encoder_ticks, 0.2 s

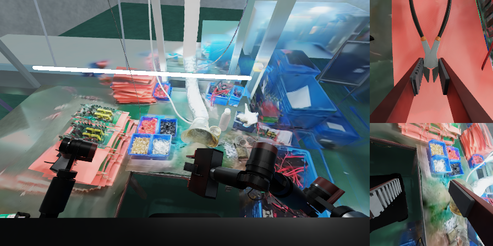R joints 133 -86 -139 -116 30 95 -14, 345 -12 264, 44 49 -75, 90 -24 38, 70. L joints -90 -91 104 -112 34 105 -76, 417 528 150, 18 50 -85, 96 -29 3, 21. Torso joints 661. Base. Camera 109 -3 817, 64 0 -77, 0 -100 0
3561,1069,468,731,2392,3131,1887,70,1027,1010,3226,774,2440,3242,1187,21,661,0,0,2048

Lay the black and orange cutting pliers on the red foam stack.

3561,1069,468,731,2392,3131,1887,70,1031,1010,3225,784,2439,3231,1181,0,661,0,0,2048
